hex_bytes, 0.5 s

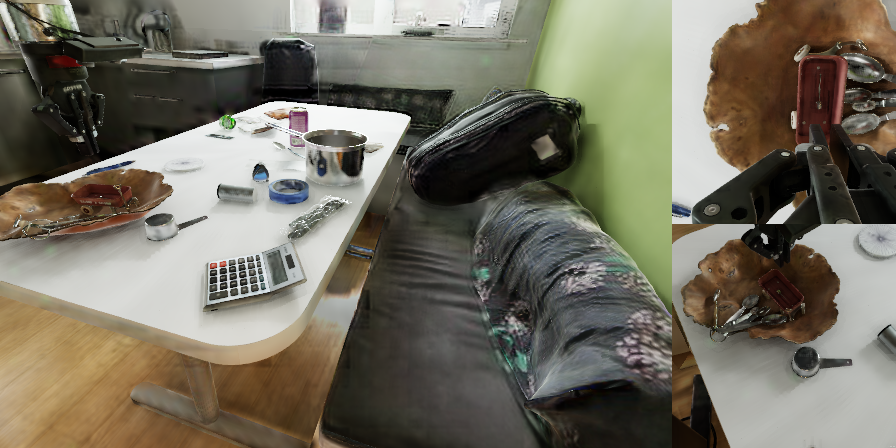R -447 195 588, 2 100 2, -9 2 -100, 12. Camera 333, 2 50 87, 100 -4 0

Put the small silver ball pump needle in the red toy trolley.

8017FB7FD8057F67FADD0
